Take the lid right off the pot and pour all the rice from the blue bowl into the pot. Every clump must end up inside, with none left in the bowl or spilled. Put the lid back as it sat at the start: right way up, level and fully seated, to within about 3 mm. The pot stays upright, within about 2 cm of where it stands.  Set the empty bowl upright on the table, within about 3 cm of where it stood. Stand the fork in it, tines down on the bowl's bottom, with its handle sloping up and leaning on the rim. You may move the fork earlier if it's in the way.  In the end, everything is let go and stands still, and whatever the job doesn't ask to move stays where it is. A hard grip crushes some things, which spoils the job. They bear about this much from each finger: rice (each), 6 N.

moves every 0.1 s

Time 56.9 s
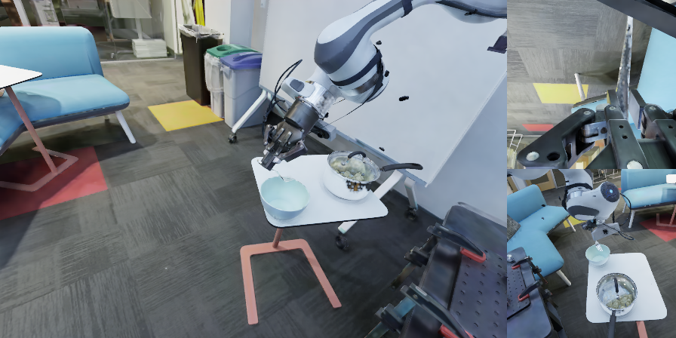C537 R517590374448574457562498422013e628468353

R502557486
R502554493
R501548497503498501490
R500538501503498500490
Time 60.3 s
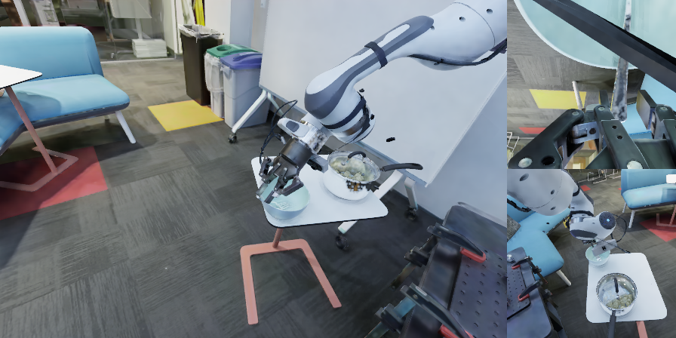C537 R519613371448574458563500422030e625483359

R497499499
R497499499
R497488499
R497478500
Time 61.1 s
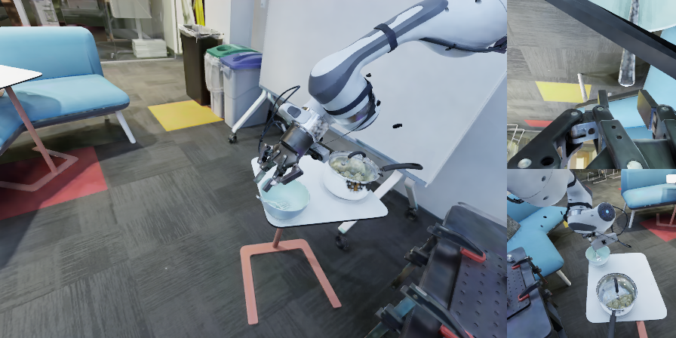C537 R516602372445572459562503421031e628477357

R508465496499499497500
R508470495498499497500
R508478495498499497500
R507483495498499497500
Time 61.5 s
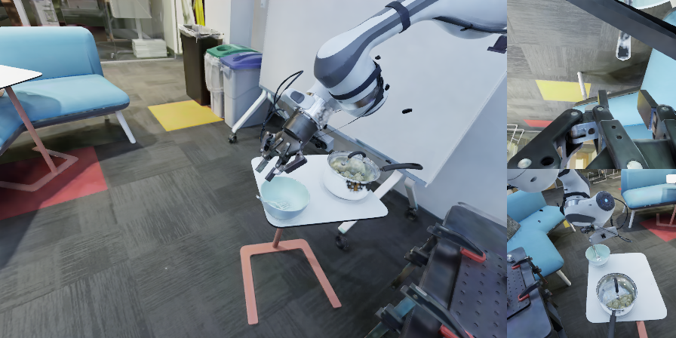C537 R516594372445573459562503422031e630471355

R506489496498499498500
R505493496498499498500
R504495496498499498500
R504495497497499498500
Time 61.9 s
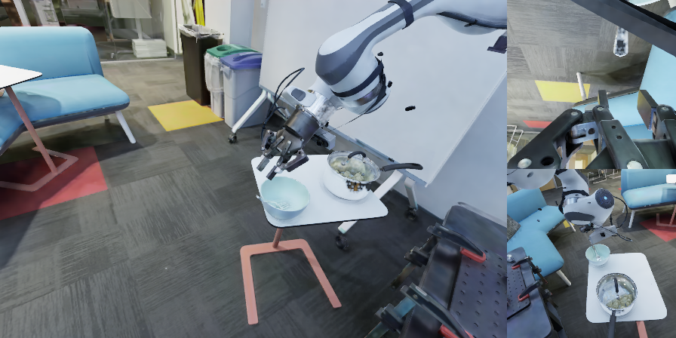C537 R517593372446574459562503422031e630470354

R504495497498499498500
R504495498
R503496500
R502497500
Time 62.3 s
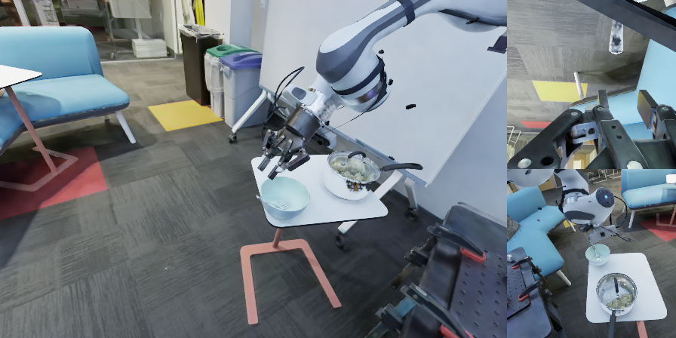C537 R517592371447573458563501422031e630469353

hold
hold
hold
R500502501
R500502501
R500502501
R499502500
hold
hold
R498501500
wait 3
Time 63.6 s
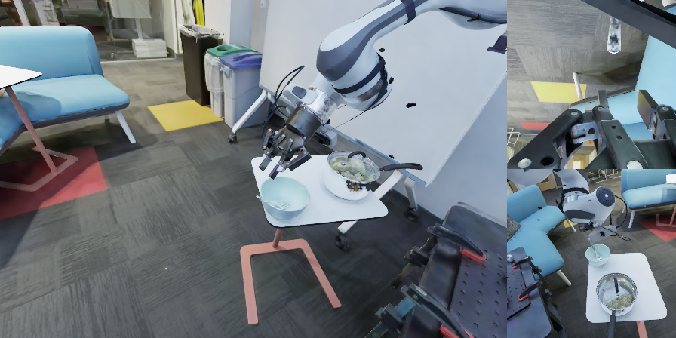C537 R518591371448574457563500422031e630468353

hold
hold
hold
hold
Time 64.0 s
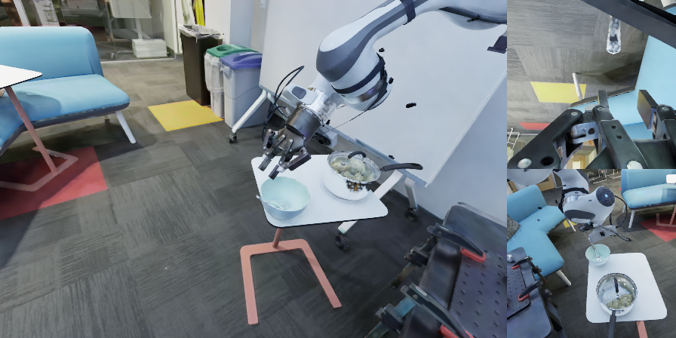C537 R518591371448574457563500422031e630468353

hold
hold
hold
hold
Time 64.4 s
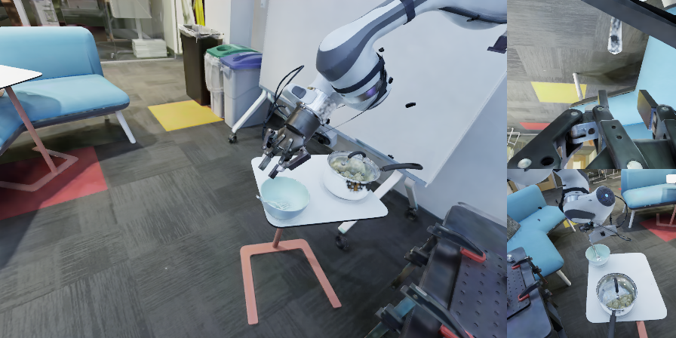C537 R518591371448574458563500422031e630468353

hold
hold
hold
hold
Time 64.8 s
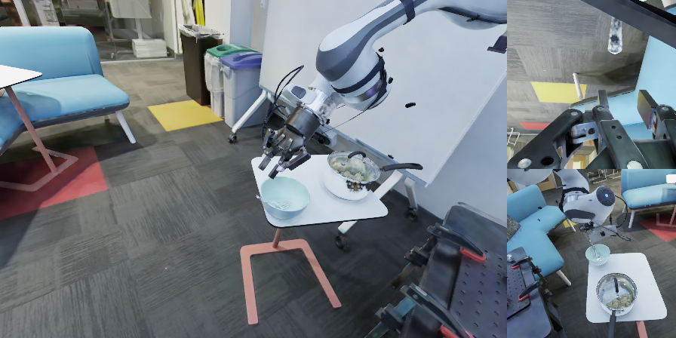C537 R518591371448574458563500422031e629468353

done
